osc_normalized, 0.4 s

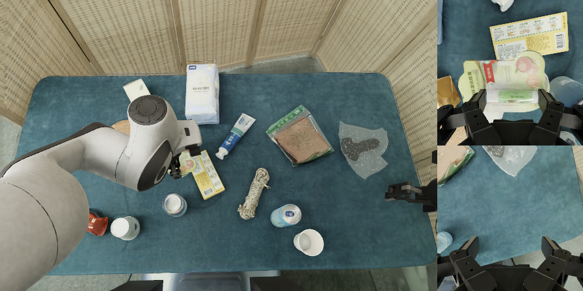R 298 -506 239, 0 1 -100, -32 -95 -1, 85. L 451 79 125, 0 0 -100, -97 -24 0, 68. Camera 230 -35 876, 33 -2 -94, -3 -100 2

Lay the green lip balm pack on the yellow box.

[0.002, -0.001, 0.001, 0.000, 0.000, 0.000, -0.99, -0.118, -0.319, -0.131, 0.003, 0.003, 0.129, 0.35]
